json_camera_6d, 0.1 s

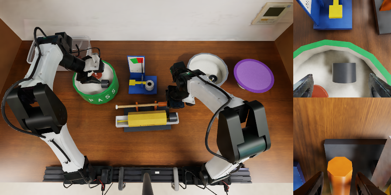R 107 30 763, -26 40 88, 5 92 -40, 38. L -218 -100 725, 57 27 78, -1 95 -33, 62. Camera 785, 0 -39 -92
{"right": {"position": [0.107, 0.030, 0.763], "rotation": [0.964, 0.055, 0.259, 0.054, 0.916, -0.397], "gripper": 0.038}, "left": {"position": [-0.218, -0.100, 0.725], "rotation": [0.822, -0.182, -0.540, -0.006, 0.945, -0.327], "gripper": 0.062}}

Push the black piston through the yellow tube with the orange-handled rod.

{"right": {"position": [0.107, 0.030, 0.763], "rotation": [0.964, 0.055, 0.259, 0.054, 0.916, -0.397], "gripper": 0.035}, "left": {"position": [-0.218, -0.100, 0.726], "rotation": [0.822, -0.181, -0.540, -0.006, 0.945, -0.326], "gripper": 0.062}}
